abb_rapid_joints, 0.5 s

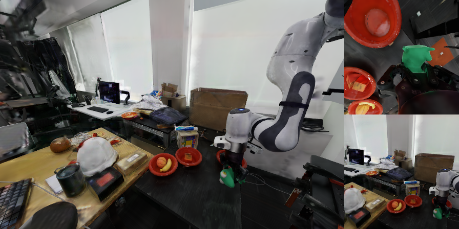R joints -16 46 12 -132 -52 167 -24, 423 43 82, -10 -3 -99, -92 38 8, 57. Camera 324 527 565, 70 -62 -36, -66 -75 1
MoveAbsJ [-16.1,45.5,12.4,-131.6,-51.8,167.1,-24.4], vmax, fine, tool0;
g_MoveTo 56.7;

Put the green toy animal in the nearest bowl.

MoveAbsJ [-34.1,46.5,17.0,-122.6,-45.2,156.3,-49.0], vmax, fine, tool0;
g_MoveTo 17.3;
